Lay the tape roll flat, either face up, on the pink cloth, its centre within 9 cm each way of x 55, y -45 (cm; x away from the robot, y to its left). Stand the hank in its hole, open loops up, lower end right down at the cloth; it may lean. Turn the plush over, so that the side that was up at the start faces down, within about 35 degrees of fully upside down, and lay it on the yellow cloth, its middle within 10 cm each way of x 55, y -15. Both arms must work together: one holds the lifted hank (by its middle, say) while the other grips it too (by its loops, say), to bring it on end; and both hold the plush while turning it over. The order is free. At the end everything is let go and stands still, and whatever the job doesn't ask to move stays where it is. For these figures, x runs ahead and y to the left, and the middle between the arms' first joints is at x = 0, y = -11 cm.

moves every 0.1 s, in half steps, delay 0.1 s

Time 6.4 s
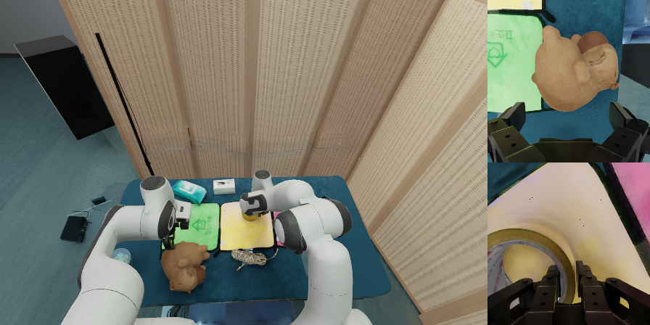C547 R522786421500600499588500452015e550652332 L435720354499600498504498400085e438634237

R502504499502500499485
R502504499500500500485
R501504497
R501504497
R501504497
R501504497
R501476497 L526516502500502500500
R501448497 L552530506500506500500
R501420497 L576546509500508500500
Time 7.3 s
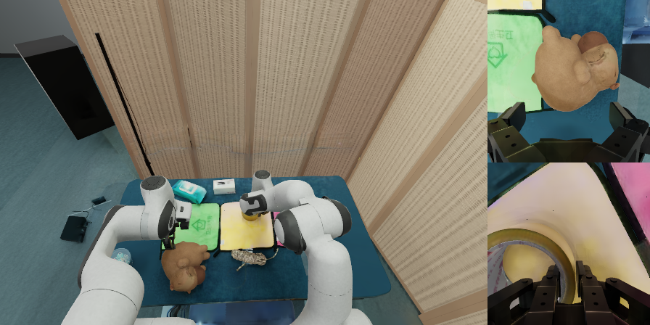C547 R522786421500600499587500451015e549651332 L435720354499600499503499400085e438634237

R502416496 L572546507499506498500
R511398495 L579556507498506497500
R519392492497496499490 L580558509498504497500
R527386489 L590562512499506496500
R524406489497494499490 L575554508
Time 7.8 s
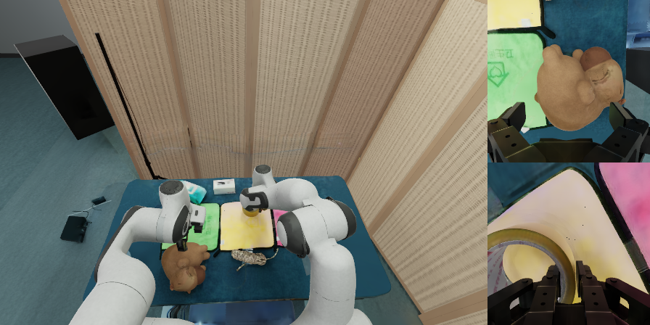C547 R523776422501600500587500451015e551647328 L447726356498600500497500400085e437632240

R545428489498488501490 L578556508498504497500
R567450489497482502490 L580558509498504497500
R588464487497480502490 L590562509498504497500
R575472486494482502490 L575554505
R575472486497482502490 L578556505496504498500
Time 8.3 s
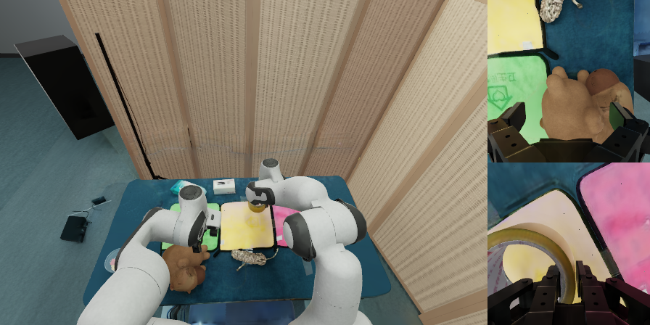C547 R533768424501600501590499456015e554644324 L460734357498600501492501400085e438630246

R572472485497480502490 L579556507498504497500
R579470485497478502490 L590560509497506495500
R564470484497482502490 L577550507497504495500
R568470486498482504490 L580552509495504496500
R570470487498480504490 L584554511495504496500
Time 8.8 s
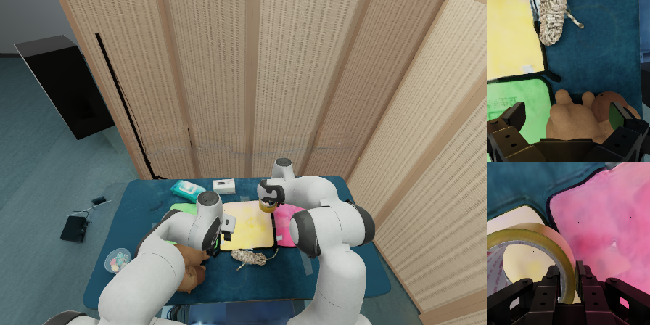C547 R547769425502600500593498464015e559643325 L472742358498600501487501401085e439628255

R579472488498478504490 L595556513497506495500
R563472487498482504490 L582550510497504495500
R566472487498482504490 L584552511495504496500
R567472489498480504490 L587554512495504496500
R575474490498478504490 L595558513496504498500
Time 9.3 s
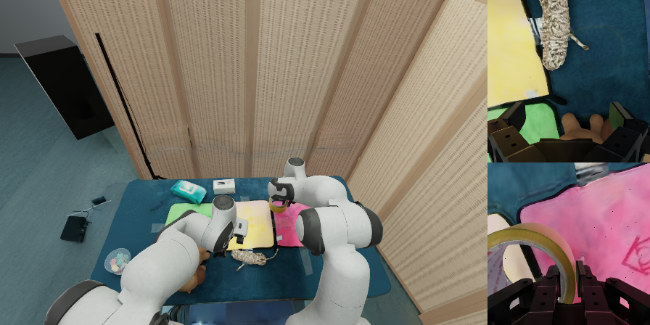C547 R561769425502600500596498472015e563643325 L484749359498600501483501402085e443626266

R561474490499482506490 L580550512
R565474493499482506490 L580554512496504498500
R567474496499480506490 L579556514497506499500
R574476499499478506490 L586560517498508501500
R558476500499482506490 L574552513498506501500
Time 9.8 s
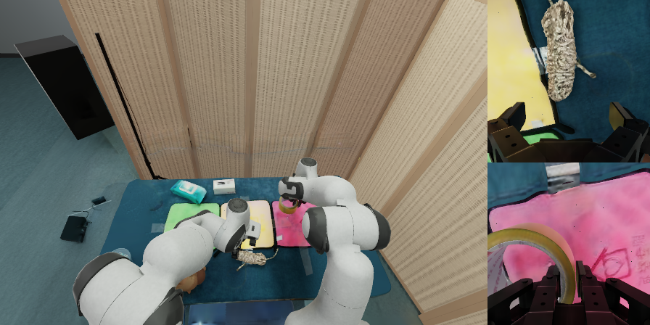C547 R575769425503600500598497482015e568643324 L498757361500600501479501402085e447627277

R563478504499482506490 L554540509
R568480508499480506490 L530526509
R579484510499478506490 L514516507
R584500511497478507490 L507510507
R585518513497480507490 L506508506
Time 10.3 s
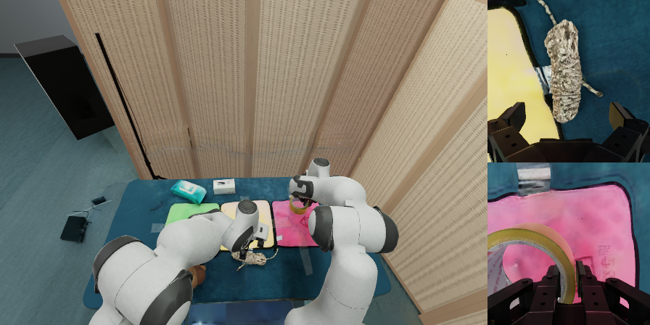C547 R590768425503600501600497492015e572644324 L505761361500600499477499403085e449628286

R574526513497480507490 L505508504
R545542513497486507490 L505508504
R520550516499490506490 L507508503
R501550516499492506490 L506508501
R494542516501492504490 L504504499
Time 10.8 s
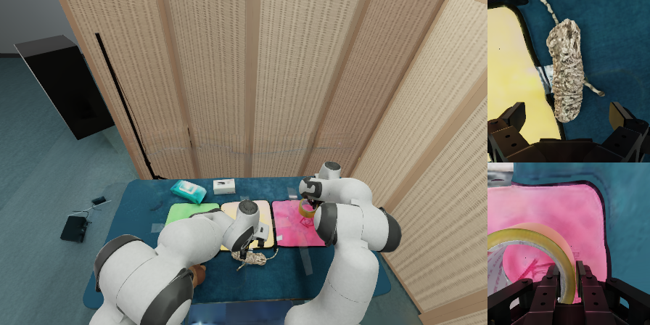C547 R602776424503600499600497499015e577649328 L505762362500600500477500403085e449628287

R496530515501494504490
R496518515501494504490
R496510515501494504490
R497506514501494504490
R497498514502494503490
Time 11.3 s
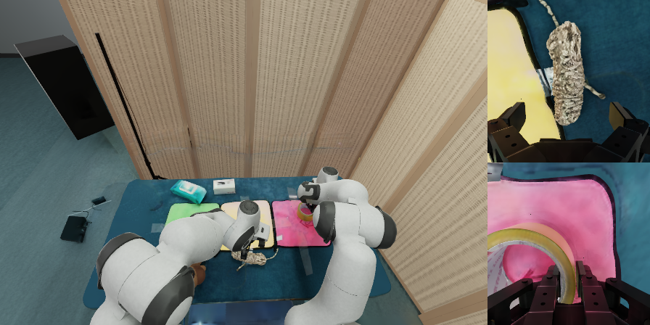C547 R602784425502600499600498499015e579653332 L506763362500600500477500403085e450629288

R497500514502494503490
R496500512502494503490
R496500512501494504490
R496502512501494504490
R496504512501494504490
R496504512501494504490
R496504512501494504490
R495504511501494504490
R495504511501494504490
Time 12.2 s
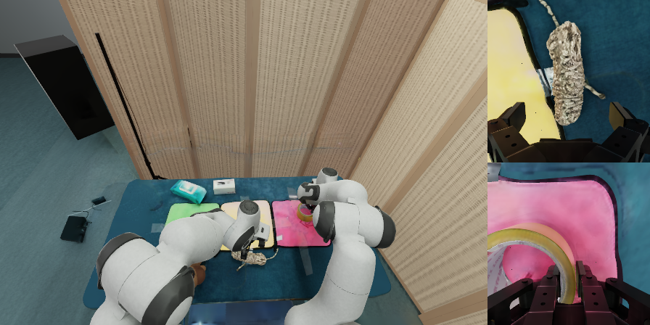C547 R602786425502600499600498500015e579654333 L506763362500600500477500403085e450629288

R497504509
R497504507
R496502505
R497502502
R496502501
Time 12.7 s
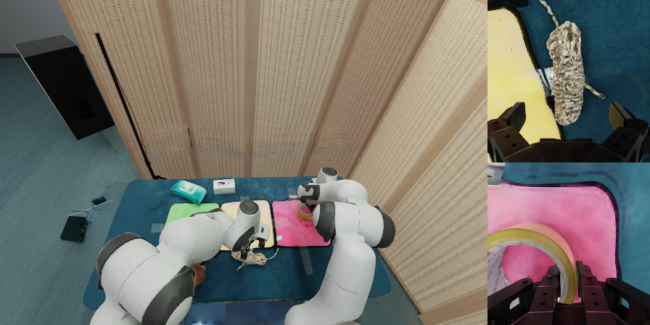C547 R602786427502600500600498503015e579654334 L506763362500600500477500403085e450629288

R496502498
R496502498
R496502498
R496502498 L498502497
R496502498 L498502497
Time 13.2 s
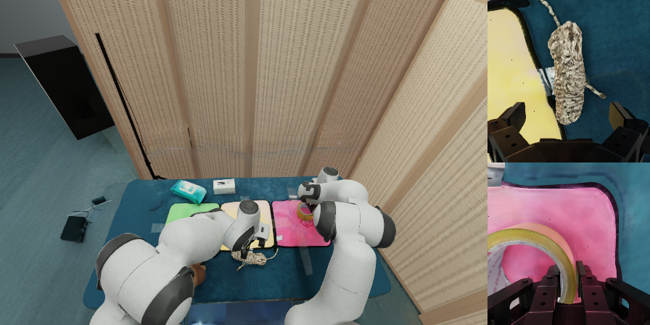C547 R602786427501600500600499502015e580655334 L506762362500600500477500403085e450629288

R496502498 L498502497
R496502498 L498502497
R496502498
R496502498
R496502498
R496502498
R496502498500500500533 L503528501
R496502498500500500533 L506558501
R496502498500500500533 L511588502
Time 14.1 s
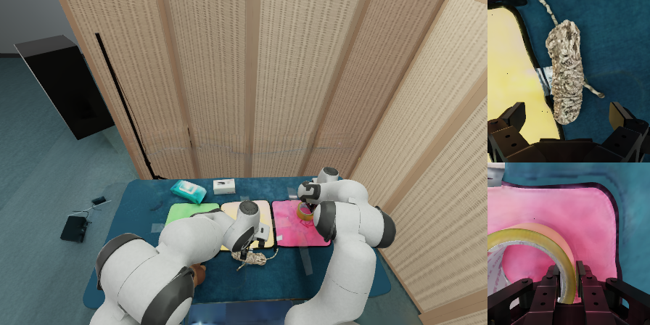C547 R602786427500600500600500502019e580655334 L505763362499600500477500403085e450629288

R501498497500500500525 L516584506
R508486502502502499513 L521600506
R513478506 L521606510
R512478504 L519590511
R510482501 L519594511
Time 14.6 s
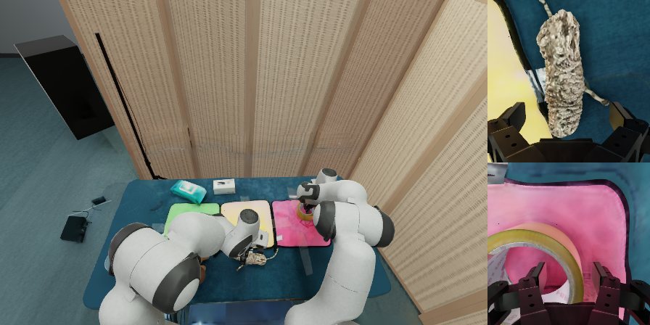C547 R600788427499600499600501502048e580656335 L505775361498600501477500403085e452632297

R506486494 L521596513
R502460492 L522576514
R501434490 L523556516
R497414488 L523536516
R489400483 L522522519499502496460
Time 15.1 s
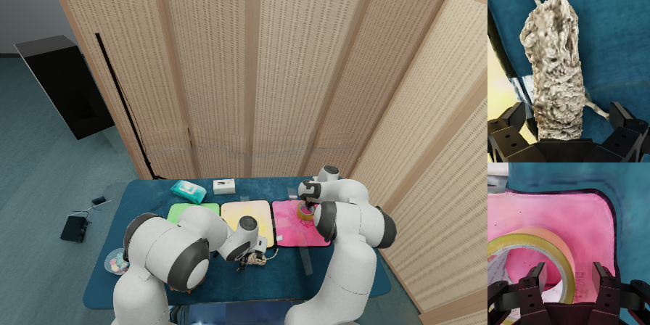C547 R602783428500600500600500501048e580654333 L505786360498600500477499403085e455636306

R482396481498500504500 L521518517501502497460
R476404475499502506500 L520518516501500497460
R453420466500502514537 L516520513499500496460
R438434457500504522537 L513518508498500497460
R429448451501504526537 L508516504499500498460
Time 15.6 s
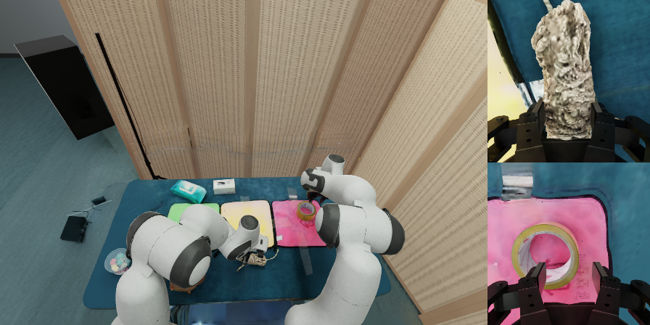C547 R599764427496600501600504499055e577645325 L506787362499600501477500403042e456637308

R424456447502506528524 L507516503499500498460
R420460445502506528512 L506514501499500498460
R419462444502506528500 L506514501
R419462444500506529500 L504484502
R419462444502506528500 L504454502
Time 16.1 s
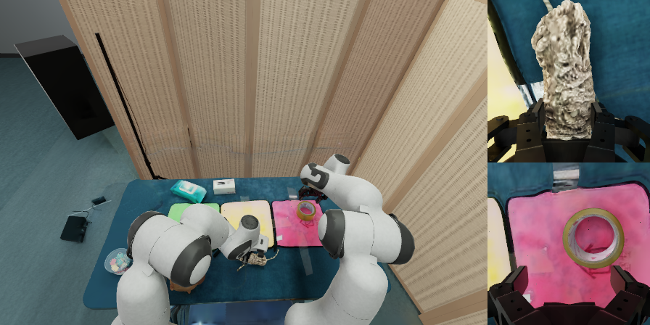C547 R584755421478597504597523495085e575639316 L507787362499600501477500403042e456637308

R422462444502506528500 L504424502
R443474454502504521500 L499422498
R442472452500504522500 L493406514496502491490
R436470451501506523500 L487400528495502482490
R428466450501506526500 L483398540493502476490
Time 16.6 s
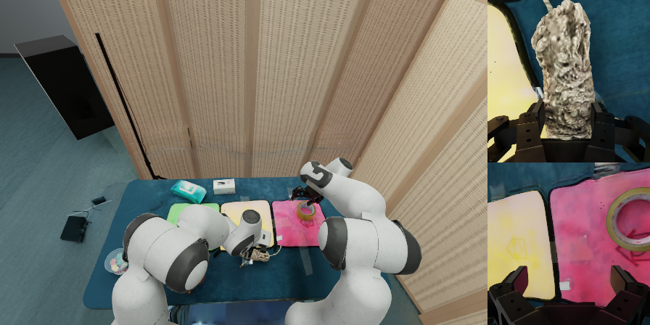C547 R571748415461592507592539491085e572634308 L510780365502600500477500403042e454635305

R421462447502508528500 L481412551493502471490
R419460444502508528500 L486426555491502468490
R421460442502508528500 L492440556489502466490
R422460441502506528500 L499448556490502463490
R422460441502506528500 L506450559489504462490
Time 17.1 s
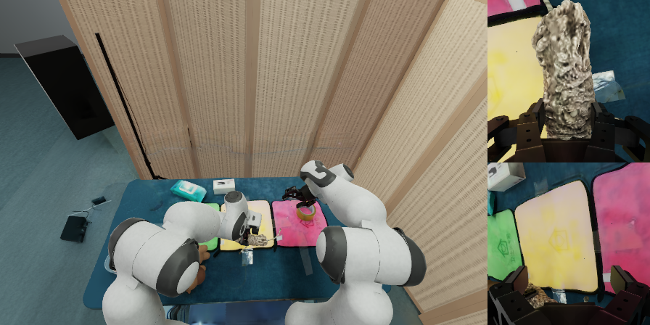C547 R556741409444582511581557487085e568631300 L507768377520598496478500402042e449633302

R423462443502506528500 L511456560489504462490
R422464444502508528500 L516458564489504459490
R423466446503508527500 L519462564488504457490
R429468449502506525500 L521464560489504459490
R443476454502504518500 L521468546491504465490
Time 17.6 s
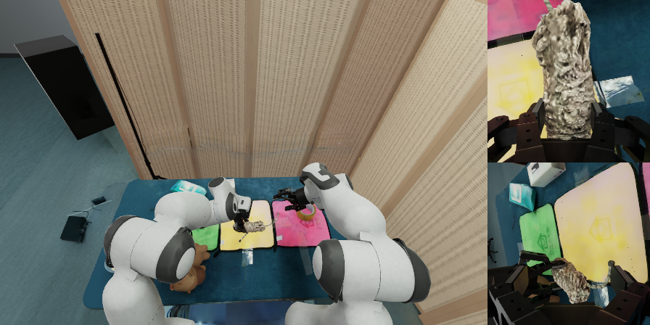C547 R542733402429569517567572485085e564628292 L506762390539591491479499402042e445635308

R465486466499502510500 L523466542493504468490
R482496476 L525464534494504470490
R491502482 L526462528496504472490
R493504486 L524464525497504473490
R494504487 L522464519498504475490
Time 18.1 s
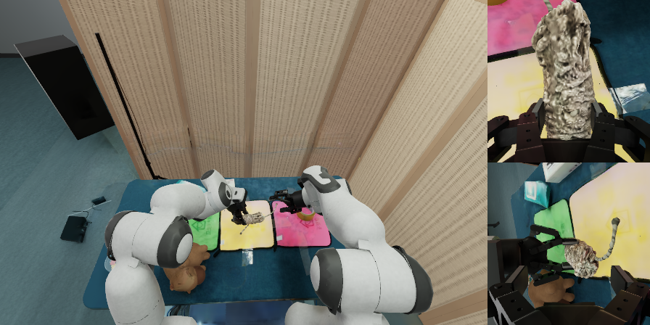C547 R537730399426564518562577484085e562627288 L506760398551585487479498402042e442639315

R494504487 L523466516499504477490
R495504489 L522466514499504477490
R494502492 L521466513499504477490
R497500495 L521464513499504477490
R498498497 L520466508499504481490
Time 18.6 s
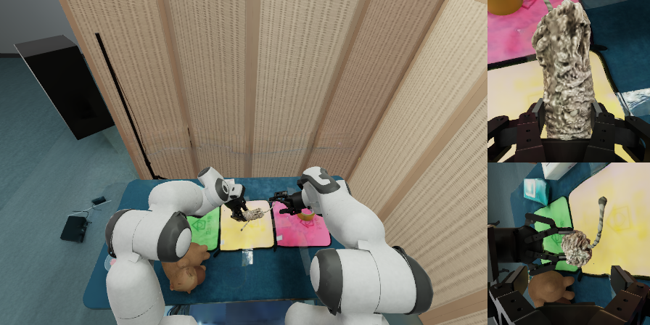C547 R536731397425564517562577484085e562627287 L507759402556581486478498402042e441640318

L521468503501504483490
L521468498502504484490
L521468496502504484490
L520468494501504487490
L520468494501504487490
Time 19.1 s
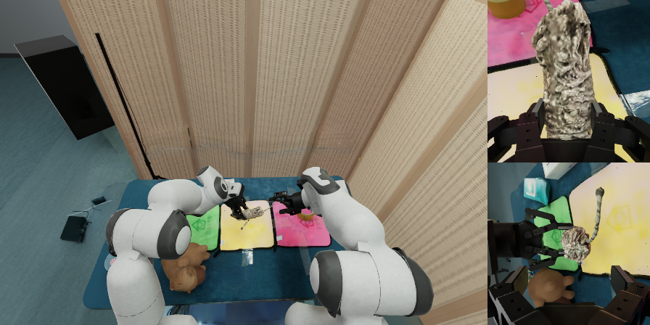C547 R536731397426564518563576484085e561627287 L507758403558580485478498402042e440641319

L514474496502502489490
L507480496502502492490
L501488494
L497494495
L497496495
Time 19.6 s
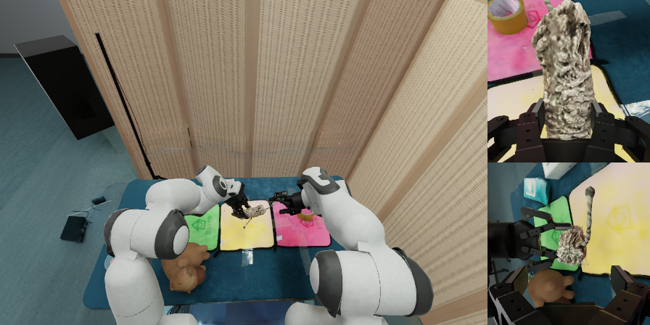C547 R536731397426564518563576484085e561627287 L509755403563576484476500403042e439641319

L499496496
L499496496
L499498496
L497498495
L497502495
L498502494
